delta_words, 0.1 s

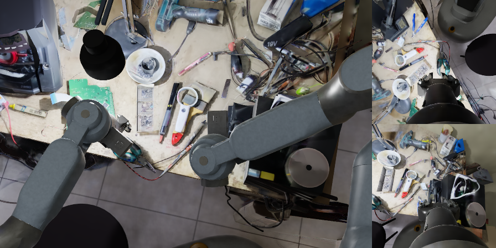R 128 1189 303, 25 90 36, 97 -25 -5, 36. L -173 1265 332, 13 98 15, -64 20 -74, 32. Camera 1318, 0 96 28, 100 0 0

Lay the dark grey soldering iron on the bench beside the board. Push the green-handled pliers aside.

R right 1 down 6 away 1 tipright 1 close 1 L right 3 down 2 away 2 tipnear 1 ccw 1 tipleft 1 open 1
